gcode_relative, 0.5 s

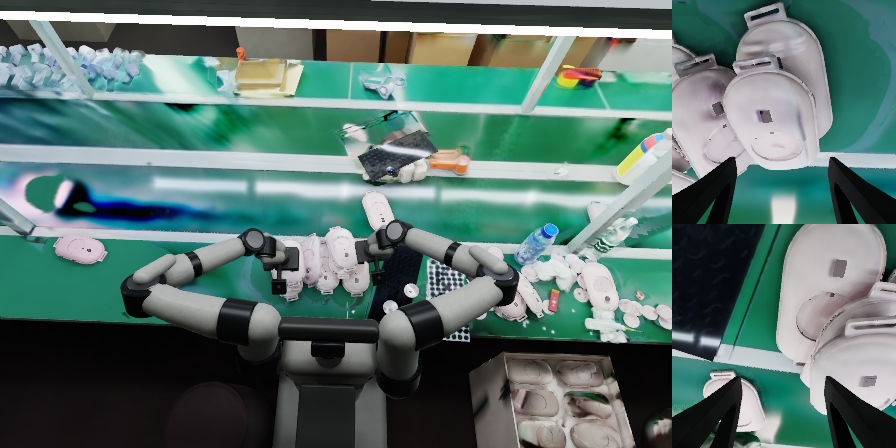R 369 -113 129, 22 3 -98, -19 98 -2, 51. L 322 159 142, 17 1 -98, -4 100 0, 58. Camera -195 -15 1310, 50 1 -87, 3 -100 1

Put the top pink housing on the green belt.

T1 G91 G1 X-18.8 Y40.2 Z-9.1 A0.0 B0.9 C3.5 S59.0
T2 G91 G1 X0.0 Y0.0 Z0.0 A0.0 B0.0 C0.0 S59.4
